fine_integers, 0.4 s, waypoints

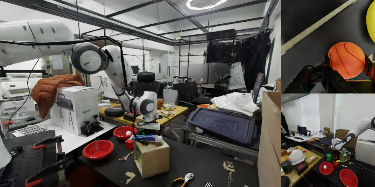R 683 54 29, -6 -6 -100, -65 76 0, 55. Camera 205 -571 519, 55 82 -19, 83 -56 -2
68327,5398,2906,10543,-28726,499,5538

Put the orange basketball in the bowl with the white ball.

68163,5394,6246,10542,-28721,497,1611
